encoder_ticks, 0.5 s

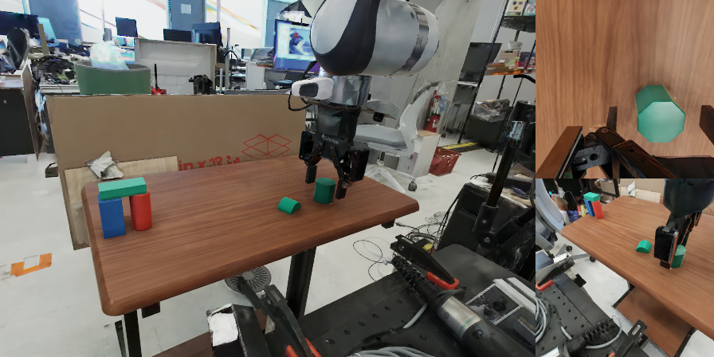R joints -23 23 13 -132 -10 154 -100, 519 -79 27, -1 1 -100, -99 -13 0, 76. Camera 115 314 275, 77 -49 -40, -51 -86 8
1787,2306,2195,551,1939,3796,914,76

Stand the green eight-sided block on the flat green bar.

1792,2311,2189,555,1924,3799,925,6
